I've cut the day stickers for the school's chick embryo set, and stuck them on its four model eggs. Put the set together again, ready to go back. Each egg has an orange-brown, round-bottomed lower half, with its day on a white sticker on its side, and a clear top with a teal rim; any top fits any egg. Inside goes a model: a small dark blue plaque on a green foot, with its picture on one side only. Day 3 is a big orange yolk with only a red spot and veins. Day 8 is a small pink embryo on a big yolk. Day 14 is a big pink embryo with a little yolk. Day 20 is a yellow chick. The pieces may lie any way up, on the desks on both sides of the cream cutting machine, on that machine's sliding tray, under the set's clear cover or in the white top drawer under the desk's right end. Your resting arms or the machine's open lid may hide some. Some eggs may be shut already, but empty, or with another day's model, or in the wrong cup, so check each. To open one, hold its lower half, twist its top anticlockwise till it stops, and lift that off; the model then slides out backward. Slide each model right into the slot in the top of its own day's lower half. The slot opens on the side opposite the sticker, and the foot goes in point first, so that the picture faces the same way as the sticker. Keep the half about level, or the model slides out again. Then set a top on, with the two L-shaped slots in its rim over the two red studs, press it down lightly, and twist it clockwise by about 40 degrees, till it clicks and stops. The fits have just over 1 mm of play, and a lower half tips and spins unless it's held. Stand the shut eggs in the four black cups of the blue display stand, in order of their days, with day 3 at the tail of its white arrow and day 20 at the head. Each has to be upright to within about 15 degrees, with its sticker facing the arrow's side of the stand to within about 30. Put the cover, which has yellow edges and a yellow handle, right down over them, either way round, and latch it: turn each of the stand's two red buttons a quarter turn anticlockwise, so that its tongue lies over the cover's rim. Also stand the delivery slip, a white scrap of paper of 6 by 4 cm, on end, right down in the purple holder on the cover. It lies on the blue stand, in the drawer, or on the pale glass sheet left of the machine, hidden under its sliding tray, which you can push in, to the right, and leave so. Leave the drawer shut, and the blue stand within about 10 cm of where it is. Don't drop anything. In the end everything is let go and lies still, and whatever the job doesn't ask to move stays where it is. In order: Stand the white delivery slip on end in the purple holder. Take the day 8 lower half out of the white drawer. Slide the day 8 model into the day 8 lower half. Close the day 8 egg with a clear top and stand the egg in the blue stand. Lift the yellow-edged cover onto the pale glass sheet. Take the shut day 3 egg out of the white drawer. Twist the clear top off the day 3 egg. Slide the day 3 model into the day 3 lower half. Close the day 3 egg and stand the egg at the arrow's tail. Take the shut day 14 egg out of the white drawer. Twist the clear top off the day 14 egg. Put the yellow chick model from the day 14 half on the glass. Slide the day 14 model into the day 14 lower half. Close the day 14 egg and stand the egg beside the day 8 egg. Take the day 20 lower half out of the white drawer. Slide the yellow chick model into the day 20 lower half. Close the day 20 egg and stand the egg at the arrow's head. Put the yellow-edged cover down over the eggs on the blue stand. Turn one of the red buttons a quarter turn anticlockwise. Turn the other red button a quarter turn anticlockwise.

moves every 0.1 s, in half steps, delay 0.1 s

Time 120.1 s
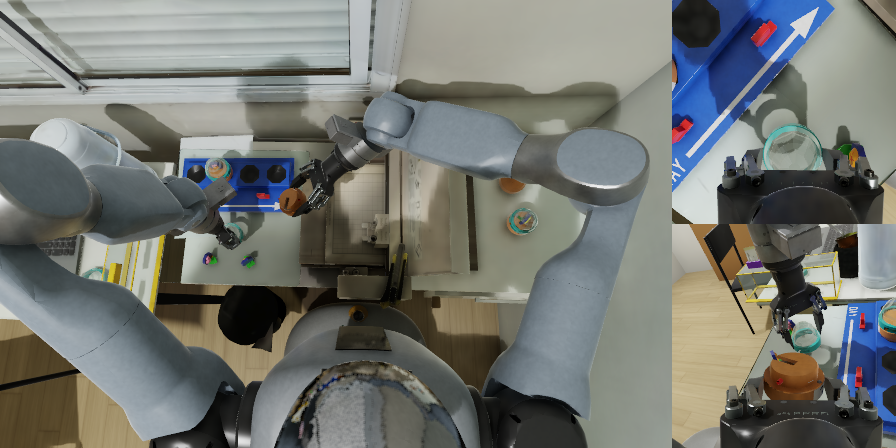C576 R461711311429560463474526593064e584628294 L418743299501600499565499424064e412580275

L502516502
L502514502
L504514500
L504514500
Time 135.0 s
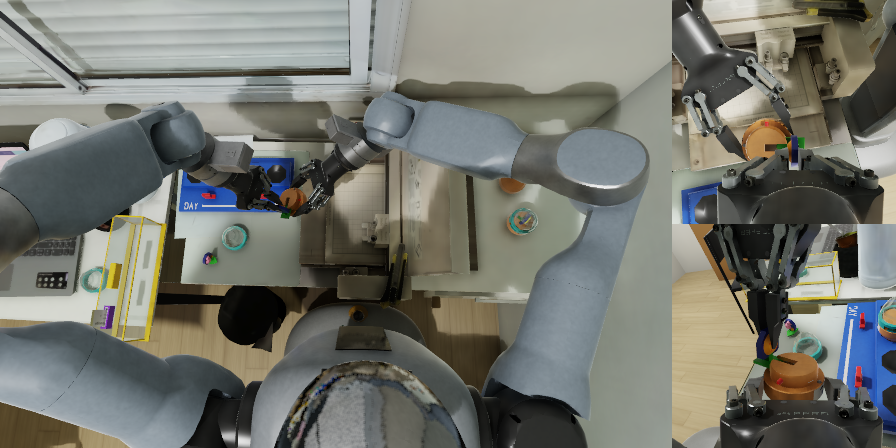C576 R461711311429560463474526593064e584628294 L458701306539591486477495403011e401571256

L502500506
L502500506
L504500508
L503500512
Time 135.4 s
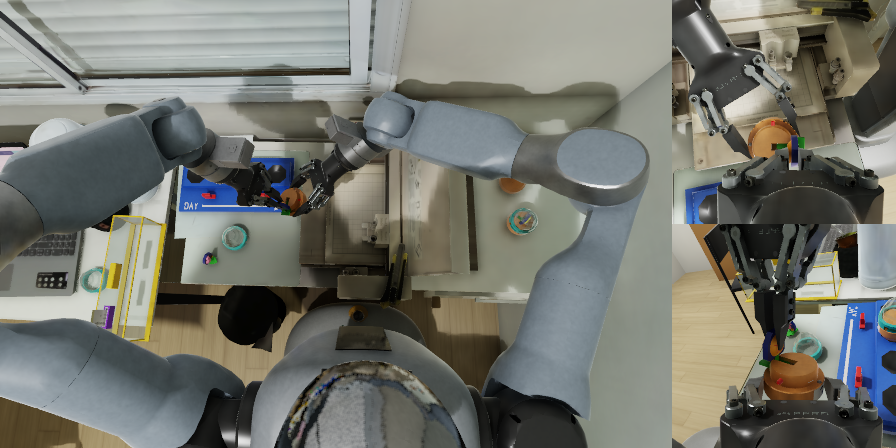C576 R461711312429560463474526593064e584628294 L458701308539591486477495403011e402572257

L504500508
L504500508
L503500510
L503500512
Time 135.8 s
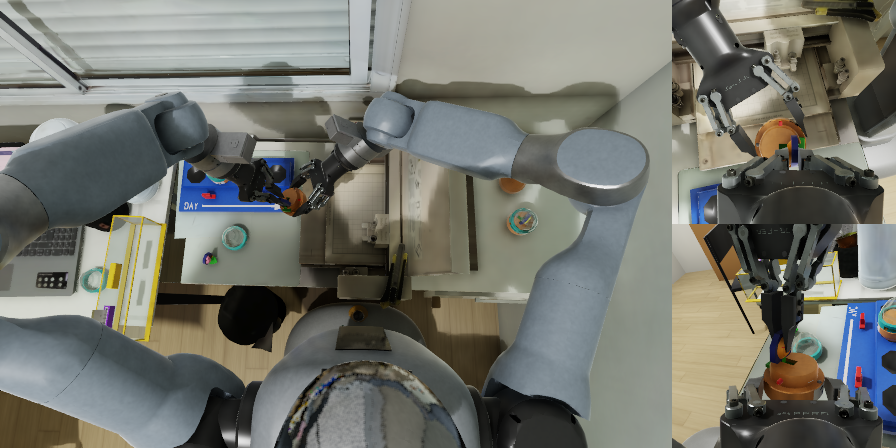C576 R461711312429560463474526593064e584628294 L459701310539591486477495403011e403572259

L504500508
L504500508
L504500508
L503500510
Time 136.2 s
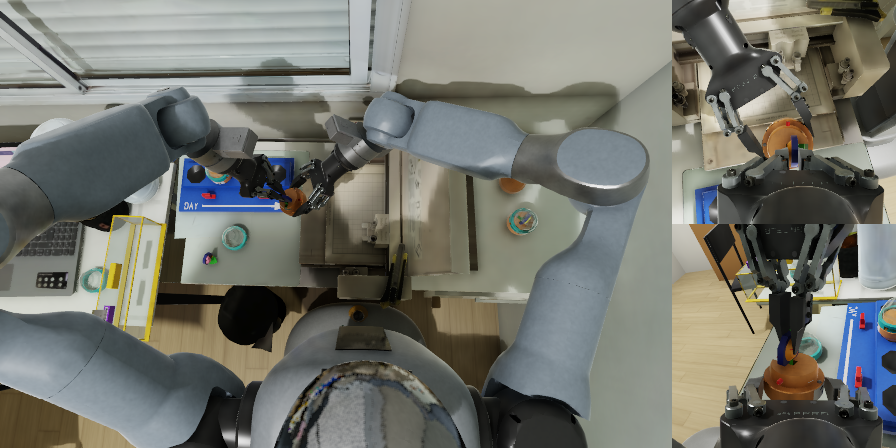C576 R461711312429560463474526593064e584628294 L459701312539591486477495403011e404573260

L504500508
L502498504e494508504
Le492506500
hold
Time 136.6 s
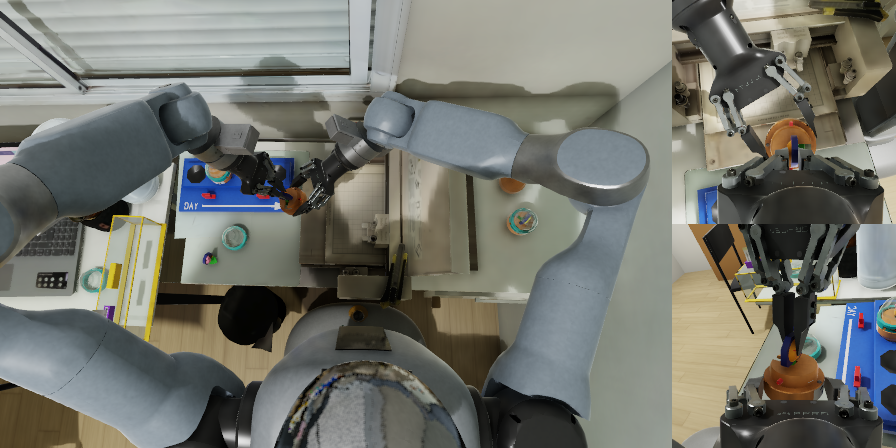C576 R461711312429560464474526593064e584628294 L460701313539591485477494403011e404573262

hold
hold
L500500502500502500540
L500500502500502500540
L500500500500502500540
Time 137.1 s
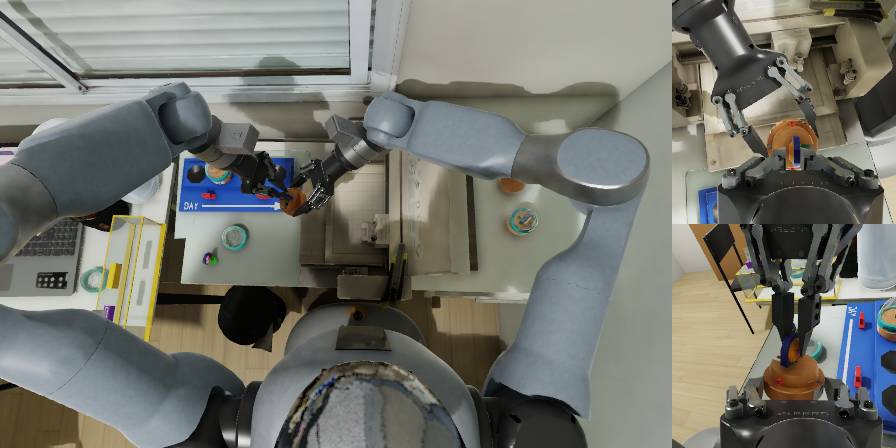C576 R461711311429560463474526593064e584628294 L460701314539591486476495403035e403574262

L500502496500500500540
L500502498500500500533
L498500498500500502522
L498500498500500502509
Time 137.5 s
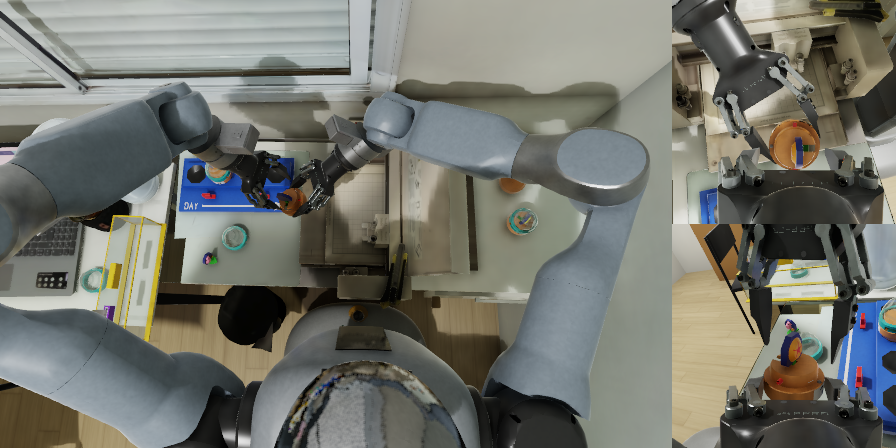C576 R461711311429560463474526593064e584628294 L460701314539591485476495403075e403574262

hold
hold
hold
hold
